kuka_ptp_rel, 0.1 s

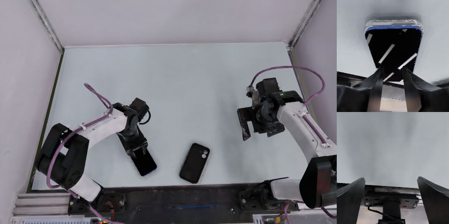R joints 6 77 57 -60 -1 -2, 218 -279 112, 18 3 -98, 15 -99 0, 88. L joints -31 91 52 -52 0 -59, 182 163 40, -1 0 -100, 47 -88 0, 31. Camera -158 31 972, 48 1 -87, -1 -100 -2

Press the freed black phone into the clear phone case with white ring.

L: PTP_REL {A1 0.01, A2 0.38, A3 -0.46, A4 0.77, A5 0.00, A6 0.02}
L: GRIP(29.5)
